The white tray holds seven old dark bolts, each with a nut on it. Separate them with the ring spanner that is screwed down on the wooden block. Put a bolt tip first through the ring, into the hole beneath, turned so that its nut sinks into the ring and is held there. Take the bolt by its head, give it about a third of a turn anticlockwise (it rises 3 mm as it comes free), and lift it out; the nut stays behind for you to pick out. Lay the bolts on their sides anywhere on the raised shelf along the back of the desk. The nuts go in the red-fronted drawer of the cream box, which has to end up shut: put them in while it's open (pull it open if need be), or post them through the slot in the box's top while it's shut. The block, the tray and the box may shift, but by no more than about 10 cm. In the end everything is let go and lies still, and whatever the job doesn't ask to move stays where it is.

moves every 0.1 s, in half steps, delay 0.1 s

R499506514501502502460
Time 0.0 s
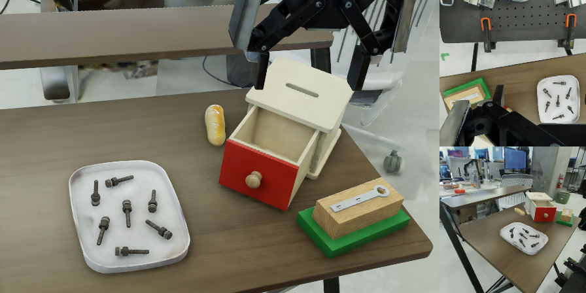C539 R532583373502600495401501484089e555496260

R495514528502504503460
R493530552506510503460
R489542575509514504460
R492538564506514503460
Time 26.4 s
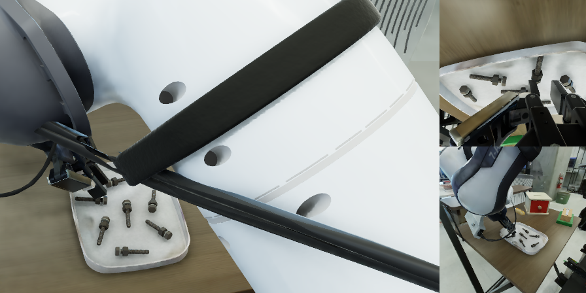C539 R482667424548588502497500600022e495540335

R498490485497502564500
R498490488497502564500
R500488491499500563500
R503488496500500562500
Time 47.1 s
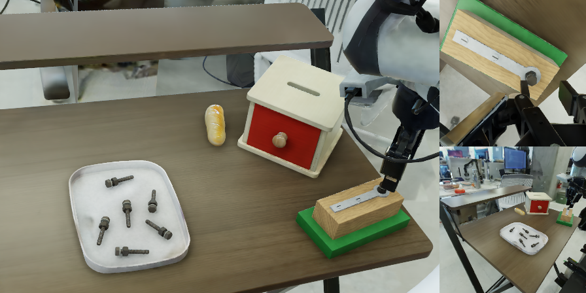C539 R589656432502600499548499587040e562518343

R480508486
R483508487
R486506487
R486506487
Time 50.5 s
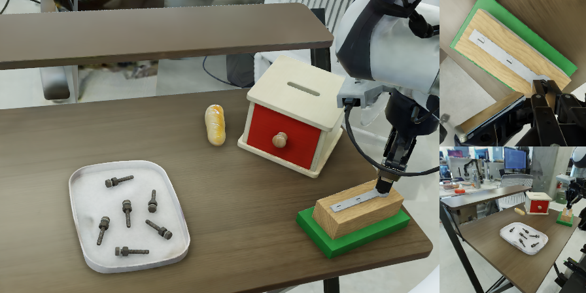C539 R586657430500600500529500596012e562517342

R502500499500394500490
R503500501500372500490
R503498501500358500490
R503498501500348500490
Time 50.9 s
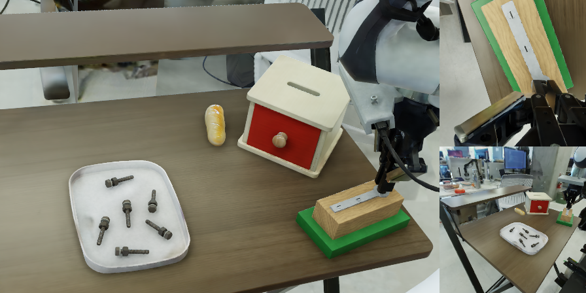C539 R586657430500600499480501598012e565517341

R503498501500342500490
R503500501501340502490
R503500501499340503490
R503502501498340501490
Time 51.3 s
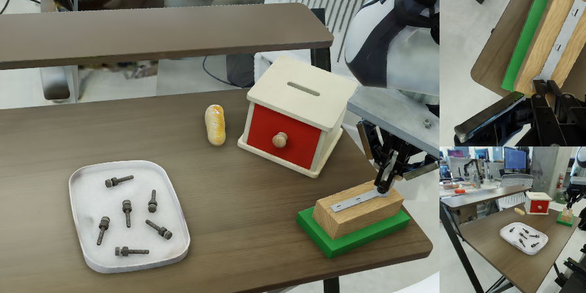C539 R586657430501600500416501554012e570517339

R503504501498340501490
R501504502498386501490
R501504502498434501490
R501504502498468501490
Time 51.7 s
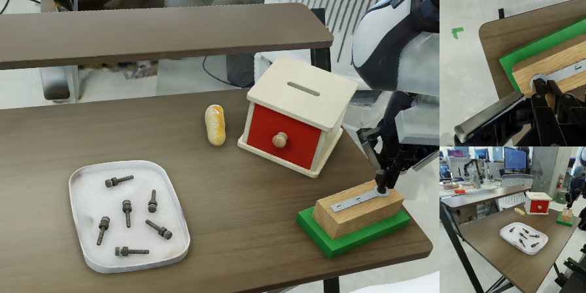C539 R586656430501600501401501487012e574517338

R501504502498484501490
R501504502498490501490
R501504502498494501490
R501504502498494501490
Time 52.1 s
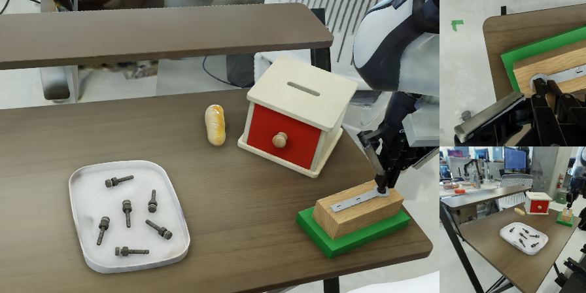C539 R586656430501600501402501479012e575518337

R501506502
R501506502
R501504502
R501504502
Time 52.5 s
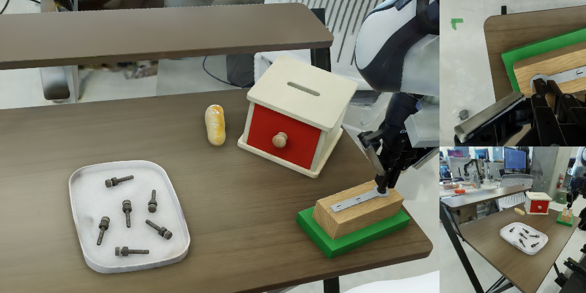C539 R586656430500600500403500476012e576518337

R501504502
hold
hold
hold
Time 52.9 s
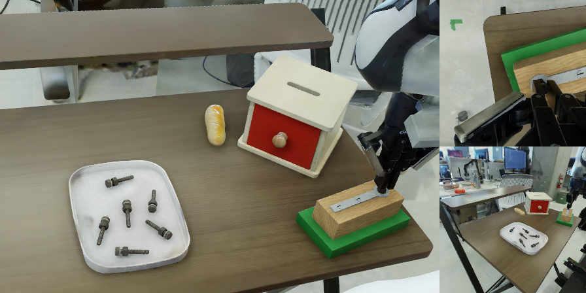C539 R586657430500600500403500476012e577518338

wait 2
R501494502
R501488502
R501482502
R501476502
R501466502
R501460502
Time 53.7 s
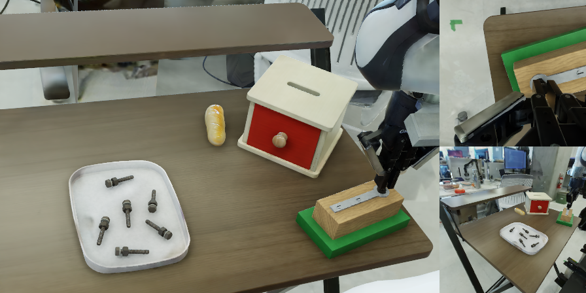C539 R586656430500600499403500476012e576518337

R503450501
R502446499
R502440499
R501438497
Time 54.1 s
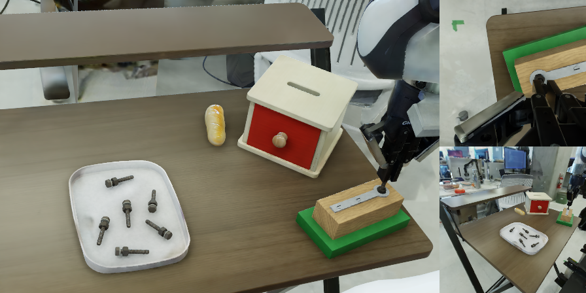C539 R586652430501600499403500476012e576517336

R501434497
R501432497
R500422496
R500412496
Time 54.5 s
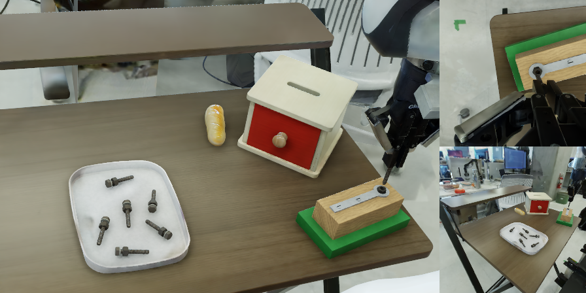C539 R586645431501600499403501476012e574514333

R487404519512502505490
R476400543520502507490
R467416564527500508490
R463434576529500507490
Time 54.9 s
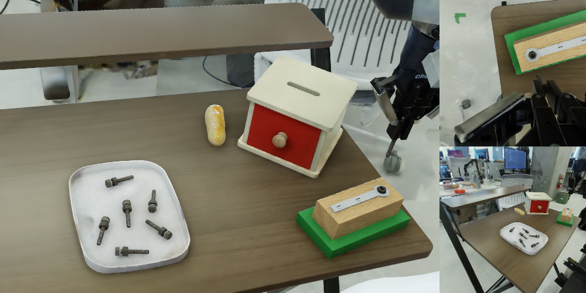C539 R584634434499600504403500476012e572510330

R461450586532500507490
R474466568526500506490
R472474573527500508490
R469478584531500510490
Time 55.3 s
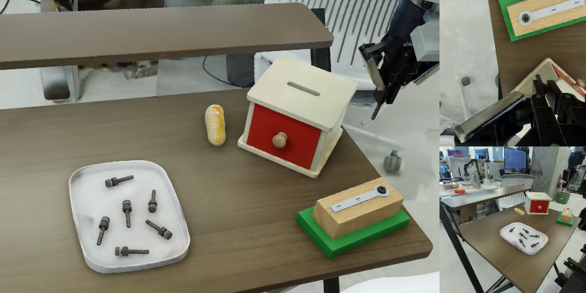C539 R579627444497599515403501475012e571509329

R462480600535500510490
R468484585530502508490
R467486588531502510490
R465486593534502511490
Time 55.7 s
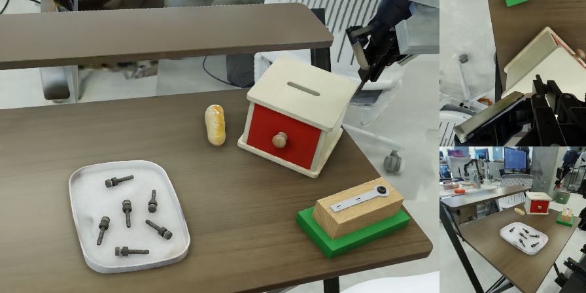C539 R574625454493596528403500474012e571511331

R461484602536500512490
R469488587530500508490
R468490589533500509490
R466488595534500508490
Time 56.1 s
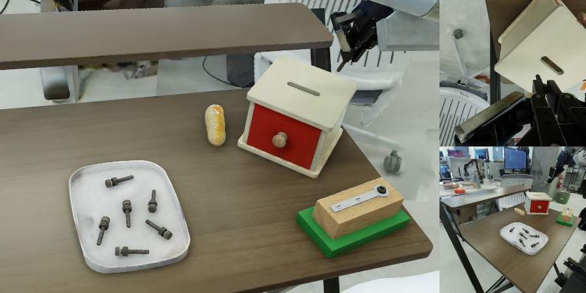C539 R568624465489591540404500474012e573515335

R462488604538502511490
R470490586530502508490
R470494588530502508490
R470494593533502509490
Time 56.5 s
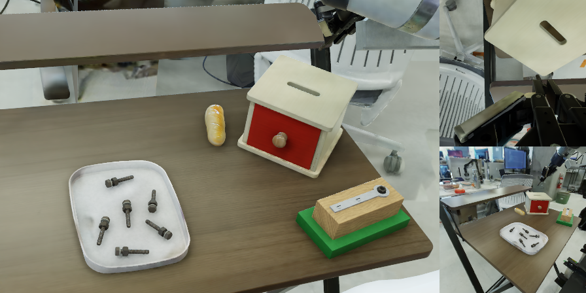C539 R562623478485583553404500473012e575521341

R467492604537500509490
R471496587532502507490
R472500589530502508490
R471502595532502507490
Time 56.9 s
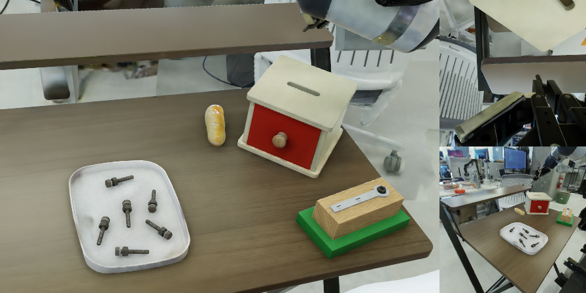C539 R557623489481574564404499472012e576529347

R467502601534502508490
R466510606534502508490
R468516606533502506490
R474516593528502505490
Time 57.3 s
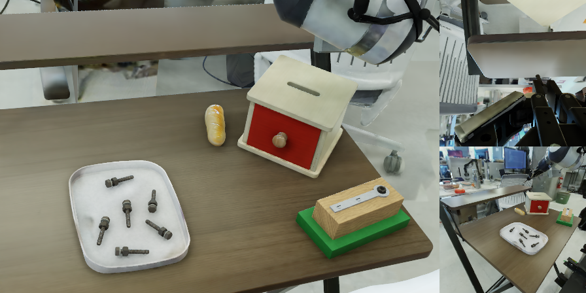C539 R551625501477565573404498471012e576541354

R481524580527502503490
R487526567524502502490
R495522551522502502490
R500524537516504500490
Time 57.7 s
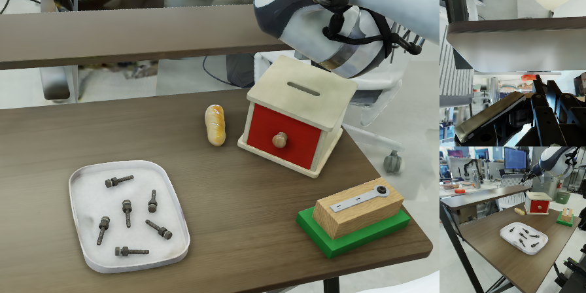C539 R547629508475558577404498471012e575552358

R503520526513504499490
R502516520511504499490
R500512516510502497490
R500508512508502498490
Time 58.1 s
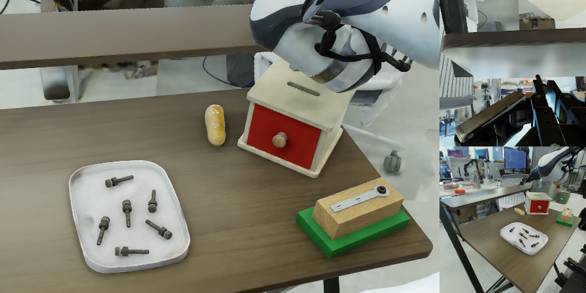C539 R548634511475556579404497471012e576559360

R499508510507502496490
R499510510507502496490
R498510508507502496490
R499510507507502496490
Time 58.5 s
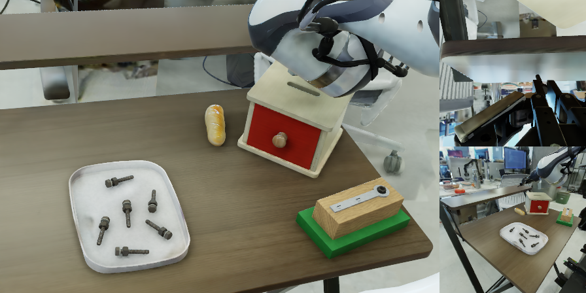C539 R548636512475555579404498471012e575561361

R498510505507502496490
R499510503505502497490
R499508503505502497490
R498508501
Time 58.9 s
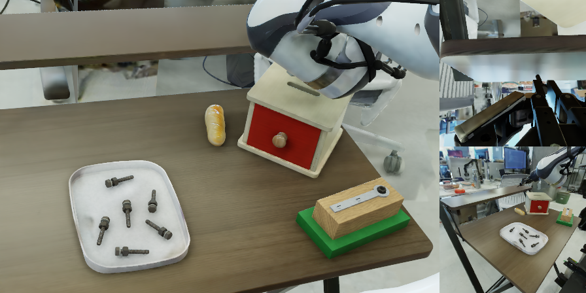C539 R548636512475554580404498472012e575563361

R498508501
R498508501
R500508500
R502508499
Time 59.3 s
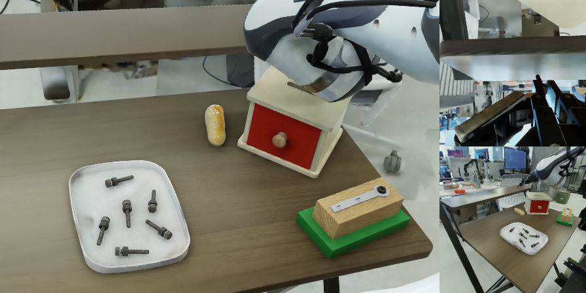C539 R547636513476553582404499472012e575563361

R502508499
R503506496
R503506496
R503506496
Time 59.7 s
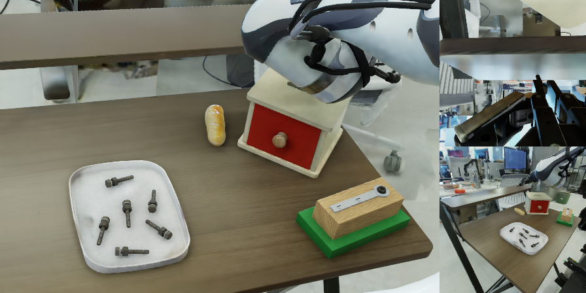C539 R547636513476552582404500472012e574564362

R503506496
R503506496497500499514
R503506496497500499511
R503506496497500499511
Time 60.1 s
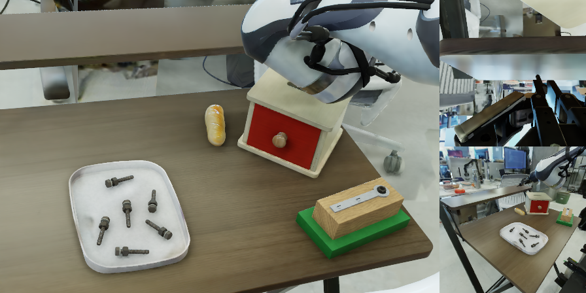C539 R548637513477553582404500472017e574564362

R497492499
R495464498
R495448496
R500434484497500502500
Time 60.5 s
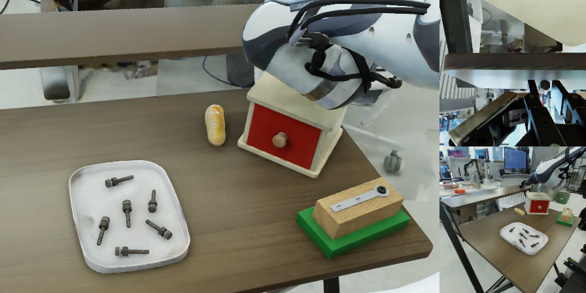C539 R549639512477554581404501473024e574564362

R504426470494500501500
R518436442486502499500
R531448416477504497500
R531466421477504497500
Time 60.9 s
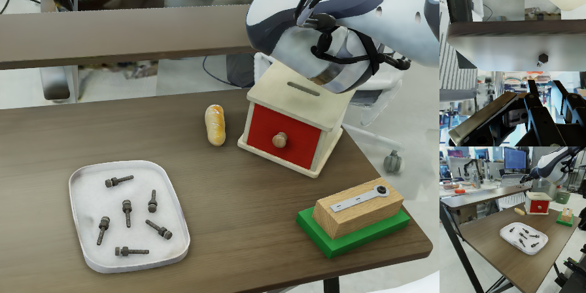C539 R549631511478554581404501473024e574556360

R535474407475504496500
R534482398472506495500
R530486403472506495500
R531488395469506494500
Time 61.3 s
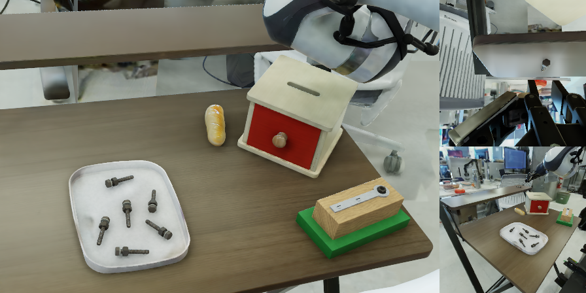C539 R556628500482564575403501476024e575542355

R530488391468506495500
R531488388468508495500
R531490384467508494500
R530492382465508495500
